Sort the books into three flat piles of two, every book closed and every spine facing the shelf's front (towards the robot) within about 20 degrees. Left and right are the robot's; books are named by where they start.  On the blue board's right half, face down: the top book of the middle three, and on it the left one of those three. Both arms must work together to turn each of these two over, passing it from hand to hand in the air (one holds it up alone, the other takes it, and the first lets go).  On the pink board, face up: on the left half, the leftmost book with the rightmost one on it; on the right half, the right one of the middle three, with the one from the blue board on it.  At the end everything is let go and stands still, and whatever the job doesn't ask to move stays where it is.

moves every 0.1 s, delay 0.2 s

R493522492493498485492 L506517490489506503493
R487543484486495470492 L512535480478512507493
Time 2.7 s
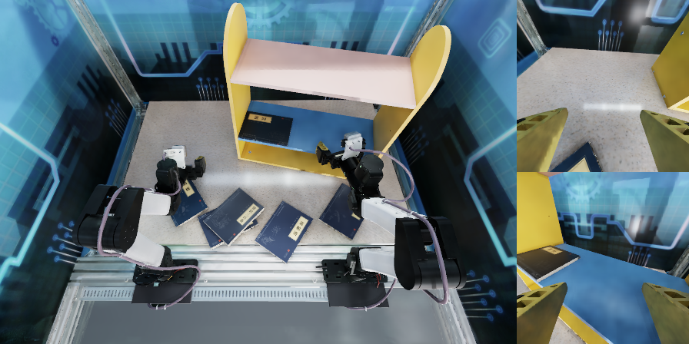C560 R563661379474506596596494526093 L432692379506538592600494496093

R472557467482487456479 L520538472471519509481
R463560454482481448483 L526529469470524509485
R458554447485475447473 L530511473473527506477
R459551446487472448482 L531504473474528505484
R464547447488470450473 L531503470473528503477
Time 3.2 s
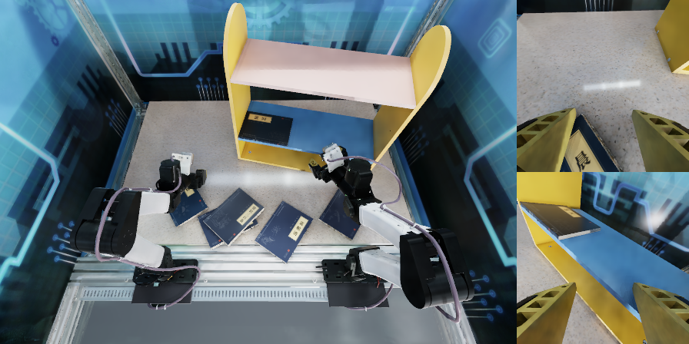C560 R549677367464534587579461548061 L437704371515565574598499480065

R466541449489468452482 L531502467471528501485
R468532453492466456473 L531500464470528499477
R468521458494465459482 L531499462468527498484
R468520459494464461473 L531502458465527496476
R469523458493463461482 L531503454462526495484
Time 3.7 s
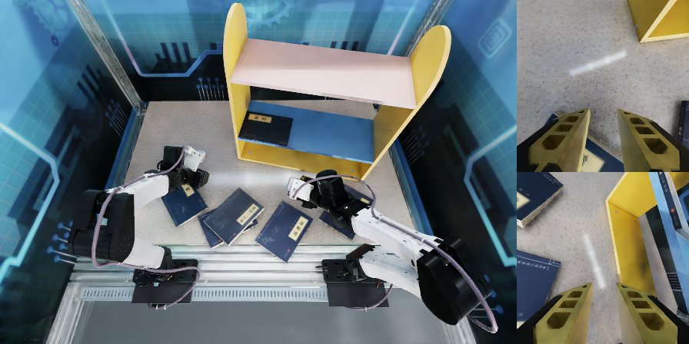C560 R531692346457567561519441578018 L447702365531583545588492453027

R470524457494462462494 L530499453460525493480
R471523458494461463500 L530495453458524491488
R470520461496464468500 L530492455457522490500
R469518465497466472500 L530490455456520490500
R473512475498476481500 L529492461459516491500
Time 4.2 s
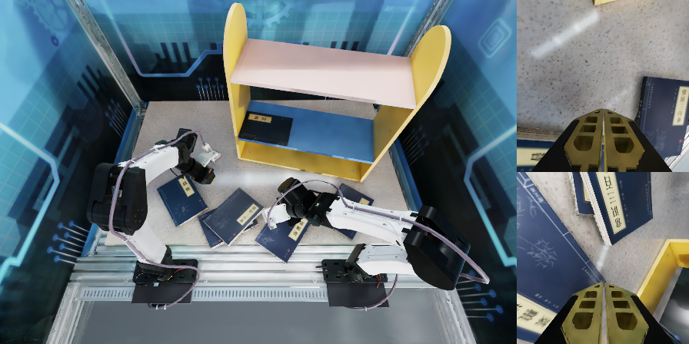C560 R514702329466588532454454576000 L457702358542591499572466439000

R475507484499484488500 L528493468461513492500
R487501493500492493500 L523498483473509494500
R495498497501496496500 L518501495483506496500
R501498499501498496500 L511498493489503497500
R503498500501499496500 L507494490491501497500
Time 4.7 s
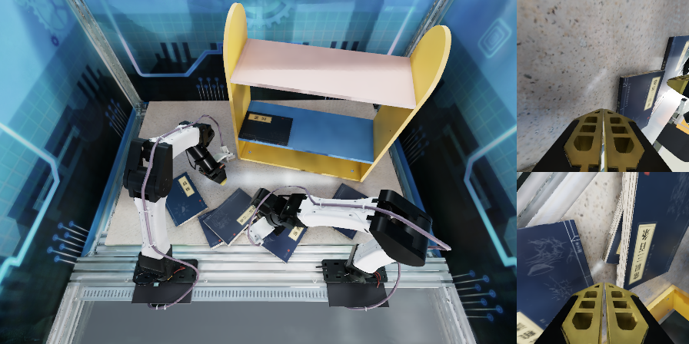C560 R504706322471593523433463565000 L467705356543583465560444442000

R502498499501499496500 L504492486491500497500
R502498499501499496500 L504492486491500497500
R501498499500499497500 L504492486491500498500
R501500500 L503492486491500498500
R502501500 L503493487492501498500
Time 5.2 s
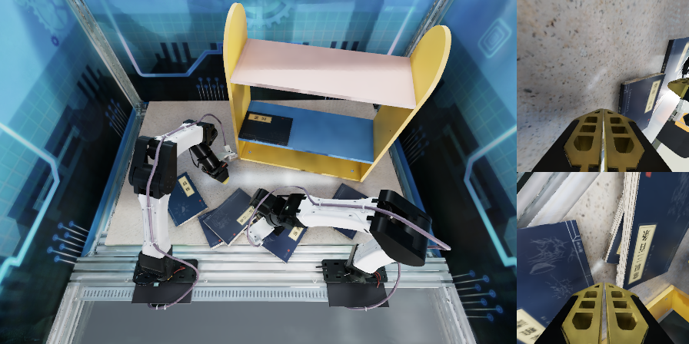C560 R504705322473593524432464564000 L468706357544582464559444442000

R502501500 L502495489493501499500
L501498491494501499500
L500499494496500500500
L499499497
hold
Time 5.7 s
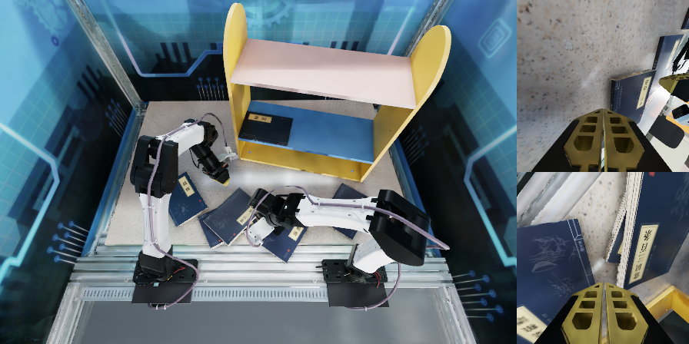C560 R504705322474594524431465564000 L469704354545579458557438446000

hold
hold
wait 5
R496507504 L504507497
R493512507500501500500 L507512494501501500500
R492514508 L508515492
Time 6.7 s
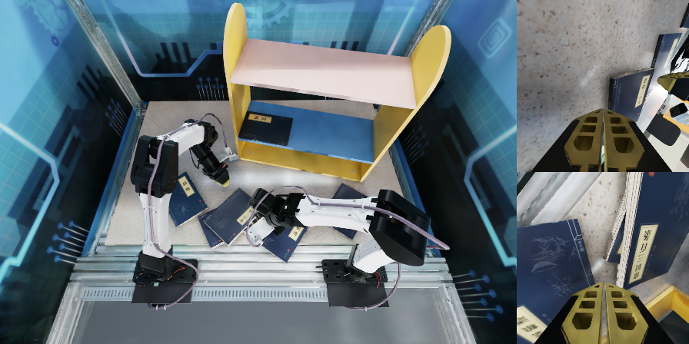C560 R504705322474594524431465564000 L469704353545578457558438447000

R490512509501502502500 L509516492501501500500
R488507511502502504500 L508515495
R487505512503502505500 L508514497
R489503511503502505500 L506512497
R490503510503502504500 L505511498
